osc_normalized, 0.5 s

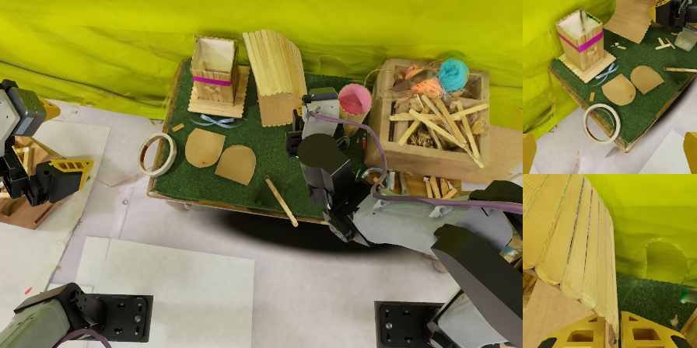R 376 -76 99, 95 13 -27, 13 -99 -2, 5. L 249 268 247, 49 -64 -59, -79 -61 1, 93. Camera 61 -14 710, 29 3 -96, 2 -100 -2

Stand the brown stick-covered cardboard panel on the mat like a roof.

[-0.093, 0.038, 0.086, -0.411, -0.254, 0.259, 0.98, 0.000, 0.000, 0.000, 0.000, 0.000, 0.000, -1.00]
